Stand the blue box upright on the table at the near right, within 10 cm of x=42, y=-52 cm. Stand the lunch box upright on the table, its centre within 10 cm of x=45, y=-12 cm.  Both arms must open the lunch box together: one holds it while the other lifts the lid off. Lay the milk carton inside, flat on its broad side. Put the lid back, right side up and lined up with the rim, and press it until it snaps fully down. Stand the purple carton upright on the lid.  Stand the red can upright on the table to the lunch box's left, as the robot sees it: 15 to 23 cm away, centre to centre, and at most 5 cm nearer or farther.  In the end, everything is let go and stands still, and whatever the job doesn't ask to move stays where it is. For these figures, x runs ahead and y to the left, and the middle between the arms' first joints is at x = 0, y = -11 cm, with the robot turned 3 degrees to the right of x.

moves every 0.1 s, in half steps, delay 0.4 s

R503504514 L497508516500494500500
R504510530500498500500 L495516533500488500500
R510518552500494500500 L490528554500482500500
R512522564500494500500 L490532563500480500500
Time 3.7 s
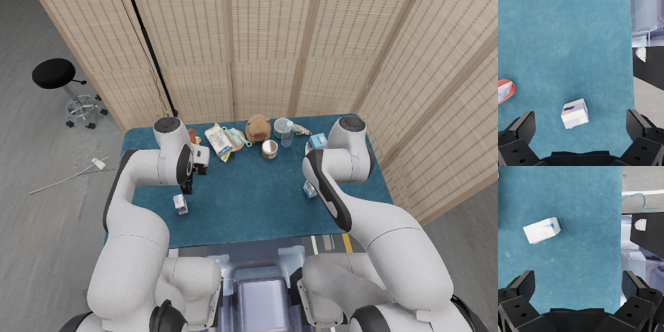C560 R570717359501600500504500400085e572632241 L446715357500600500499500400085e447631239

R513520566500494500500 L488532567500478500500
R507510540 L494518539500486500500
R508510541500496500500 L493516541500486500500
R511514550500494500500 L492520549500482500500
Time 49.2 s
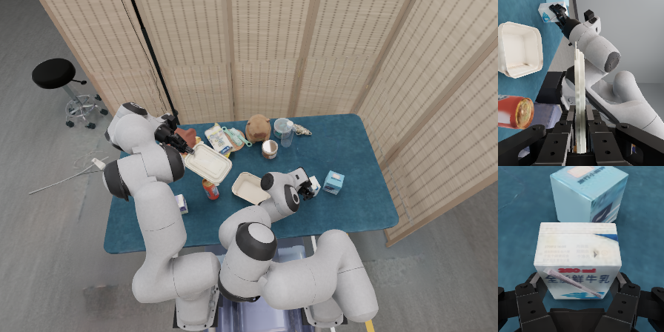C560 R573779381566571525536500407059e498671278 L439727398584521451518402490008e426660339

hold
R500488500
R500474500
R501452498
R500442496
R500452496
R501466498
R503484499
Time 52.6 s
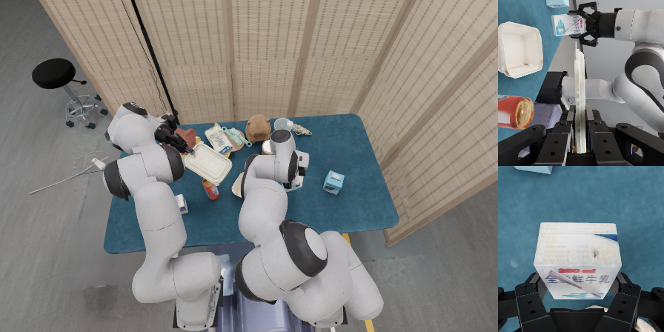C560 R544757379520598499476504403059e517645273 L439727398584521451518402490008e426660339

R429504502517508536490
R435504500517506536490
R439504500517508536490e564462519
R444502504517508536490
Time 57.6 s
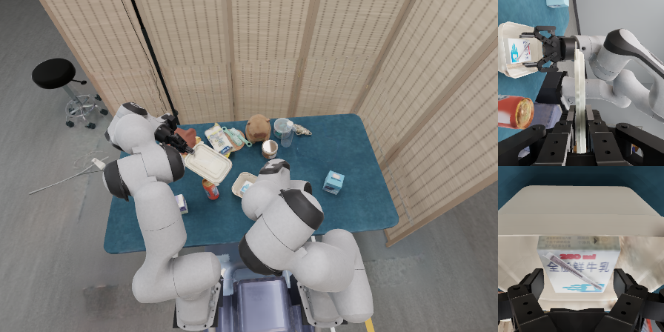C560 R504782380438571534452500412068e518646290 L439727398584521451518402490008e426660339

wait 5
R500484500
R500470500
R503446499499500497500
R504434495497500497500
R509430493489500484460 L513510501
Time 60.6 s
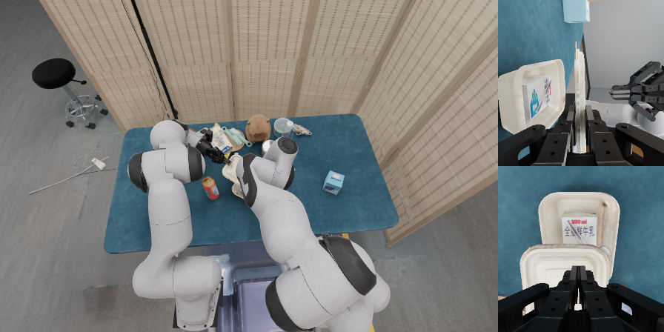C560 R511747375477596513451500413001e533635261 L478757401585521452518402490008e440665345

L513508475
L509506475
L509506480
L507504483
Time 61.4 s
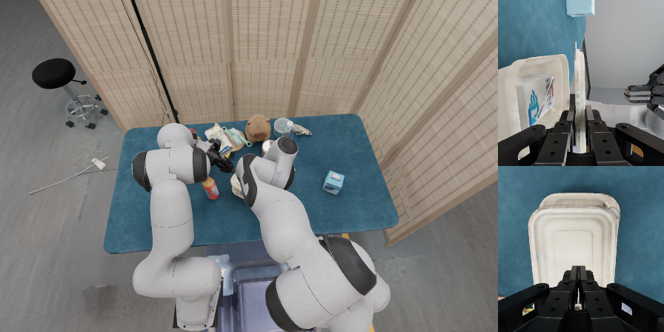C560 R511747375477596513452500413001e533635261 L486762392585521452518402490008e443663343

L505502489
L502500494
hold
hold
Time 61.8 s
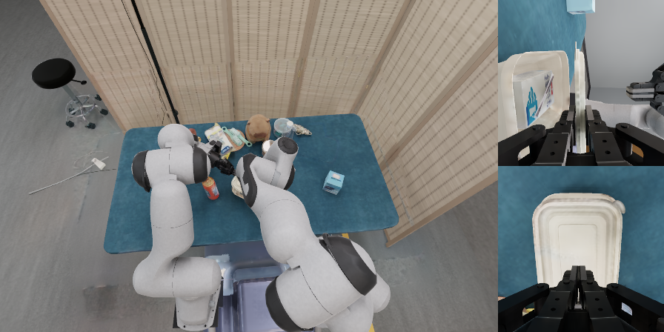C560 R511747375477596513452500413001e533635261 L487763389585521452518402490008e444661343

hold
L497510503
L491520507
L491526507499500497492
L493524506
L499520502497500497492
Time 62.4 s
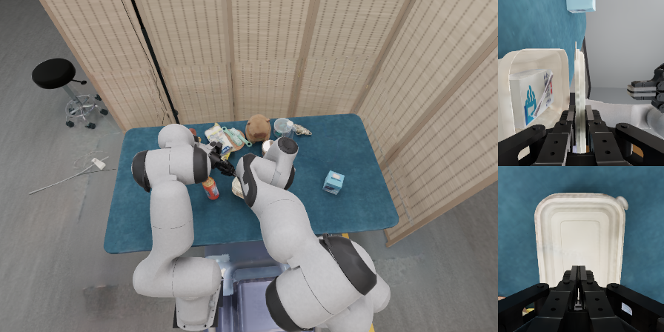C560 R511747375477596513452500413001e533635261 L488763388585521452518402490008e444661342

L501518503497500497492
L499520502
L497520503499500497492
L497512503501500498514
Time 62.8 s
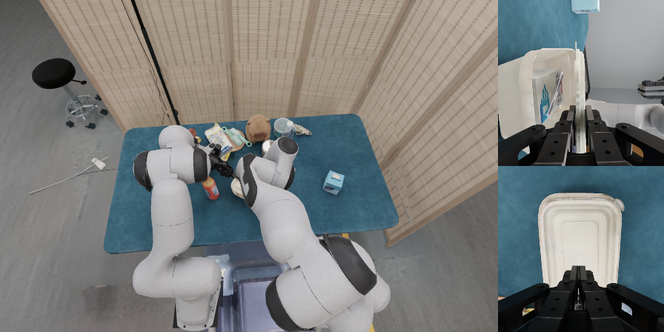C560 R511747375477596513452500413001e533635261 L486768389586520452517402490008e443665345

L499504502501500498512
L499502502502500501512
hold
hold
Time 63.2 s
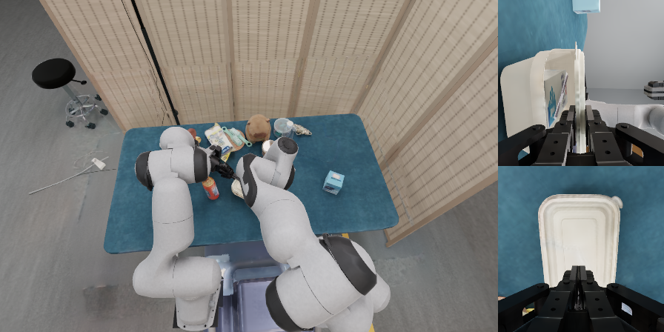C560 R511747375477596513452500413001e533635261 L486771389586517452515401492008e443668346

hold
hold
hold
hold
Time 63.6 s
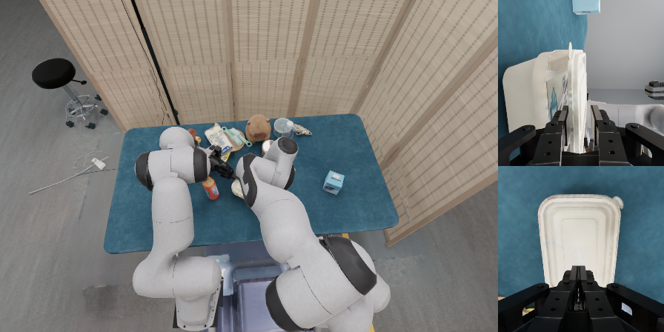C560 R511747375477596513452500413001e533635262 L486772390586517452515402491020e443668346

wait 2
L494500504501500503500
L486498507502500505500
L477494512504500511500
L477492512506500511500
L485494509505500509500
L489498504502500505500
L487502505502500505500
L485498509503500508500
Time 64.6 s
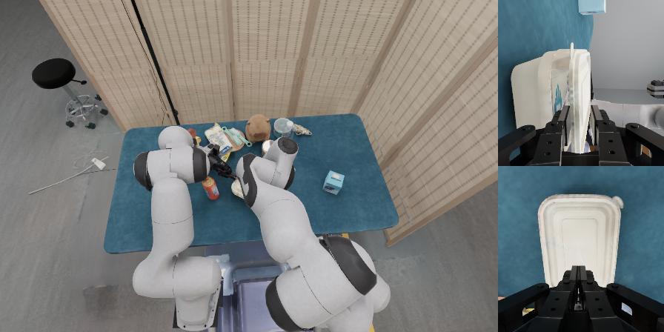C560 R511747375477596513452500413001e533635262 L484771391586521453519402489020e442667346

L488494508503500508500
L491496507502500505500
L489500504502500505500
L490502502
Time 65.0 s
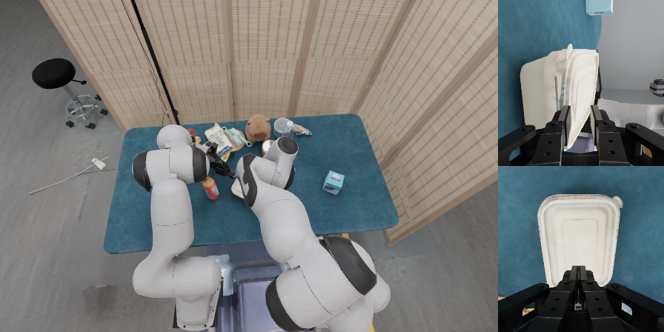C560 R511747375477596513452500413001e533635262 L481771392584527454524404486020e443665345

L497498501
hold
hold
hold
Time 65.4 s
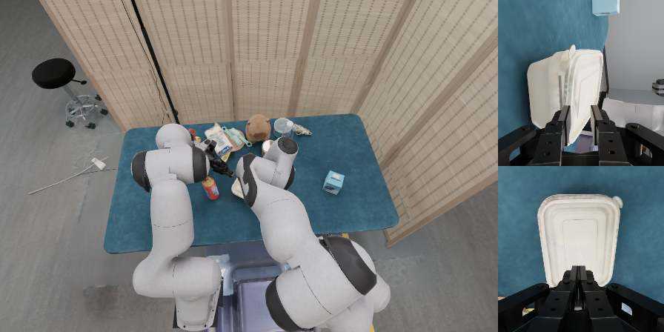C560 R511747375477596513452500413001e533635262 L478770394583533454528405484020e443663343

hold
hold
hold
hold
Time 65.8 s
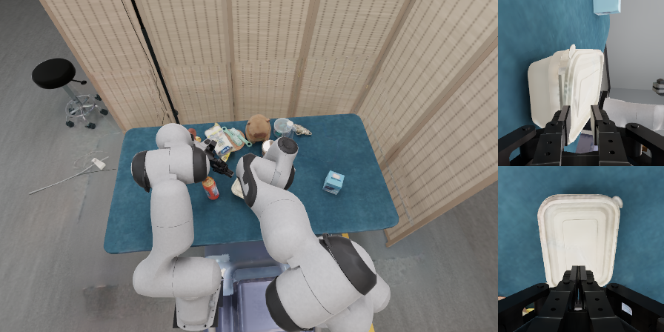C560 R511747375477596513452500413001e533635262 L478770394582533454529406484020e443663343

hold
L494484504
L489470506
L473452512510508507500
L461446514519516512500
R495516502 L453456508524520519500
R489530504 L453474497524520519500
R483552510 L452494486525518517540
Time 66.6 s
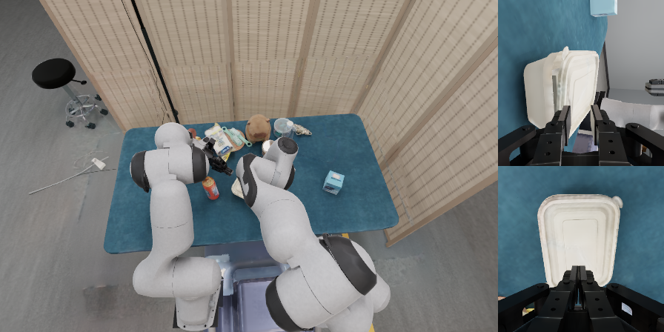C560 R511747375477596513452500413001e533635262 L477767395583533454529405484020e443662343

R478562515 L453494482523516517540
R481554514 L462494481517512512540
R484552513 L457494475519514512540
R482558512 L444500469523518517540
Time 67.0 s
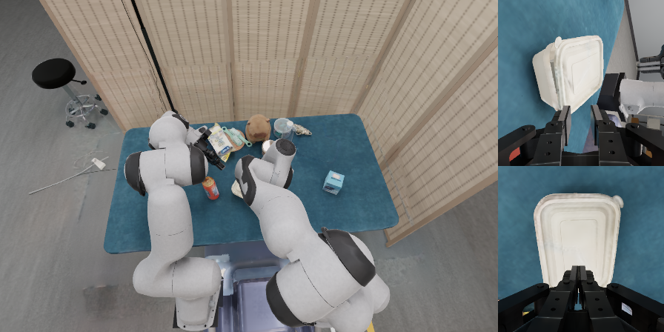C560 R510751376477597513452500413001e533634266 L467758397570551451536415463022e444653336

R486544507 L459498474516510513534
R494526508 L463494471515510511525
R496518505 L450506470520516513515
R497520501 L454502469518512514506
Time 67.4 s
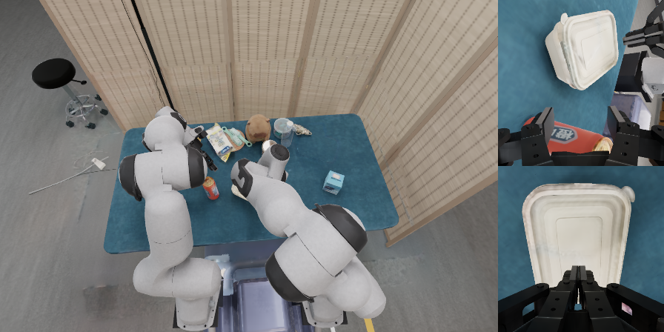C560 R506762378477596513452500413001e533634277 L457757393559565452539425447056e445646330

R501520503 L457494464517512512500
R499516502 L447502466520516515500
R502516501 L454504471516512513500
R504516502 L454496465519512512500
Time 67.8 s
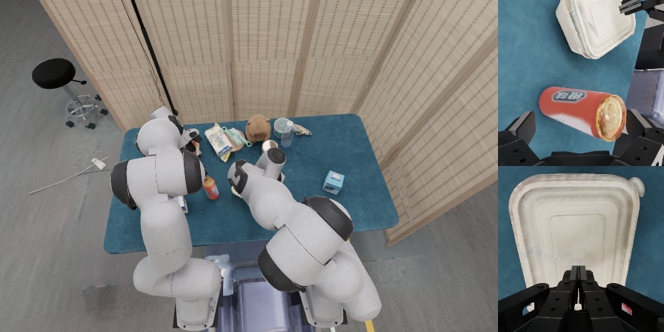C560 R504768379477596513452500413001e529636282 L448756388549576456540436435085e445639322

R500516500 L447500466522518514500
R502516501 L457502468519512512500
R503516499 L457502464519512512500
R503516499 L450504465523518518500
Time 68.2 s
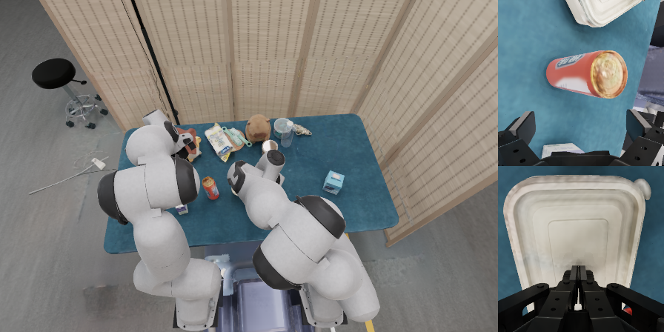C560 R504771379477596513452500413001e526638283 L439756382540583461540447425085e444634313

R503514499 L450508454528520521500
R503510497 L460508452525520517500
R503510497 L475508472517512512500
R503510497 L483512479515510511500
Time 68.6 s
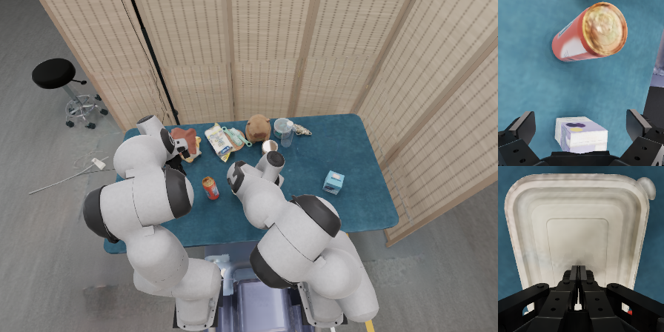C560 R504773379477596513451500413001e524639283 L430755376529591470536461415085e442629302

R503510497 L485510480515512511500
R503510497 L489512471517512512500
R503510497 L491506481512508507500
R503510497 L494506489510506507500
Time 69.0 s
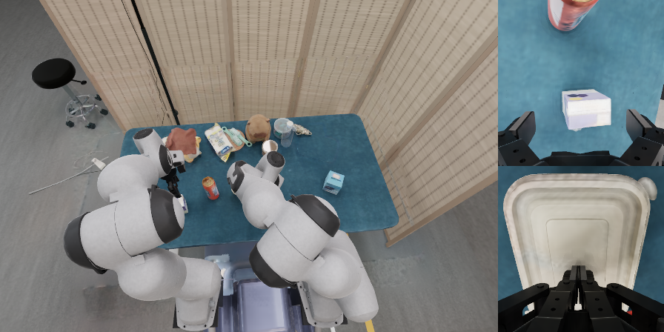C560 R504774380476596513451500413001e524639284 L421757368513598483528480406085e440625286

R503510497 L496506489508506508500
R503510497 L496508485508508508500
R503510497 L496506485508508506500
R503510497 L497504492507504505500
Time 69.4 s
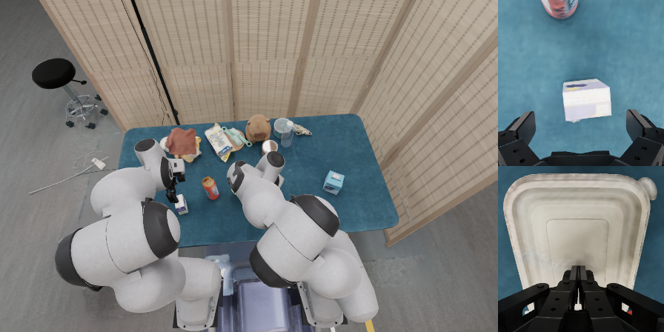C560 R504774380476596513451500413001e524639284 L419759365507599492523490403085e439624279

R503510497 L499504493507504505500
R503510497 L500504491507504505500
R503510497 L499502493506504502500
R503510497 L500500496
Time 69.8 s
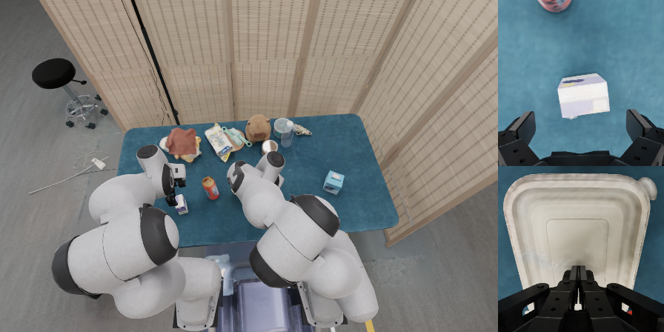C560 R504774380476596513451500413001e524639284 L418760362503600496519496402085e439624276

R503510497
R503510497
R503510497
R503510497
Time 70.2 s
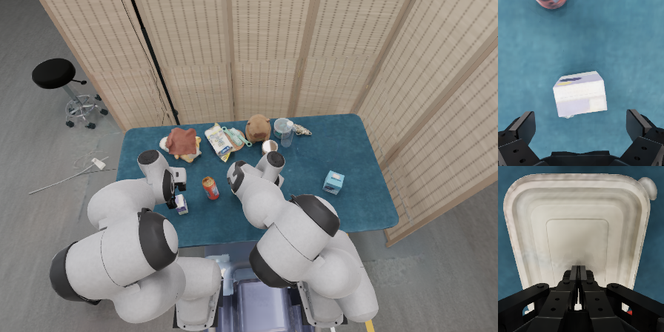C560 R504774380476596513451500413001e524639284 L418761361500600500516500401085e439624273

R503510497
R503510497
R503494497
R503478497
R512450497499500497540
R522434494498500499540
R528438495498500499540
R544454495498500499540
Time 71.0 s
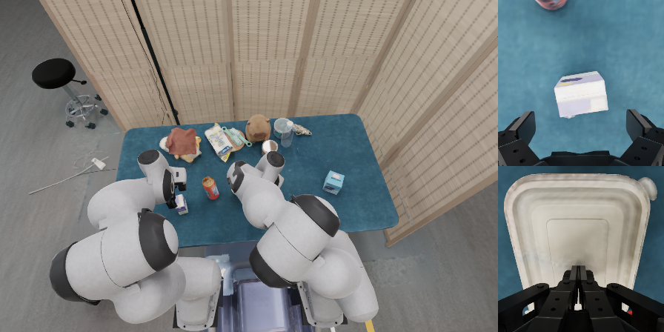C560 R504773380477596514452501413001e525639283 L418761361500600500516500401085e439624273

R556464496498500499540
R567466496498500499540
R540478498500498500540
R538478497500498500539 L500508500500496500500
